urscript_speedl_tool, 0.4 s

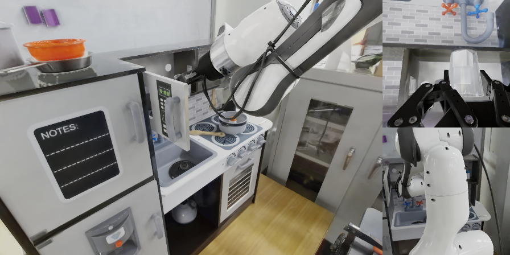R -30 186 614, -62 53 58, -68 0 -73, 50. Camera 458, -1 49 87, 100 3 0

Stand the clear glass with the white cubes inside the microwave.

speedl(in_tool([-0.002, 0.000, 0.001, 0.00, 0.00, 0.00]), a=5)
rq_move(226)
